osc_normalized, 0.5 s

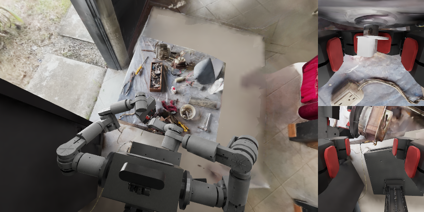R 296 20 204, 10 23 -97, -23 -94 -25, 106. L 403 113 22, -6 -8 -100, -87 49 1, 1. Camera 128 -36 1303, 30 7 -95, 23 -97 0

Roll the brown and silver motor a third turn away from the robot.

[0.000, 0.000, 0.000, 0.000, 0.000, 0.000, -1.00, 0.012, 0.021, -0.017, 0.000, 0.000, 0.000, 1.00]
